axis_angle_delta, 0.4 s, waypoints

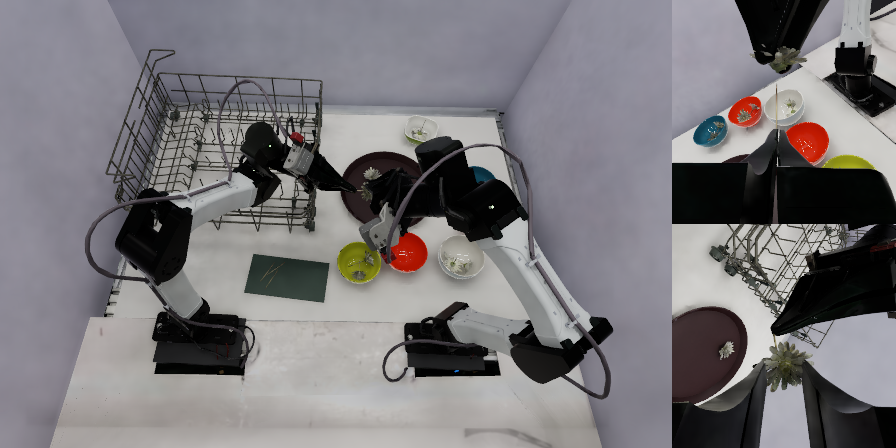R 206 -92 343, 26 74 -62, 37 52 77, 29. L 244 -50 301, -39 -92 6, -87 35 -33, 0. Camera -199 -21 976, 47 0 -88, 4 -100 2

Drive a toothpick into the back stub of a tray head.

right position: 0.0 -0.3 -0.1; rotation: 0.43 0.54 0.72 2.5; gripper: 2.2
left position: 0.1 0.0 -0.2; rotation: 0.57 0.80 -0.19 0.2; gripper: 0.0
